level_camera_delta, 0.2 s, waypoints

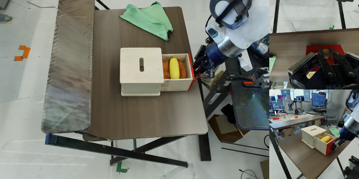R 225 701 429, -39 92 0, 1 0 -100, 24. Camera 755, 0 89 45, 100 0 0

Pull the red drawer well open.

R504495499500499498524
